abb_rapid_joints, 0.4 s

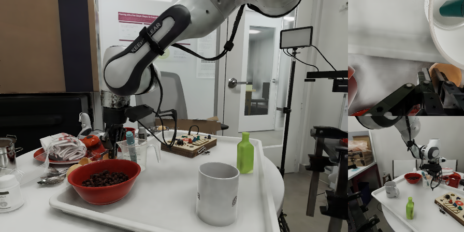R joints -1 75 3 -57 -4 139 -7, 784 11 32, 11 2 -99, -17 99 0, 5. Camera 337 519 276, 40 -90 -17, -91 -41 0
MoveAbsJ [-1.5,74.9,3.0,-57.3,-3.8,138.6,-7.3], vmax, fine, tool0;
g_MoveTo 5.3;

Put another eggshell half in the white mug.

MoveAbsJ [-2.0,60.7,3.4,-70.7,-4.1,138.2,-7.6], vmax, fine, tool0;
g_MoveTo 0.0;
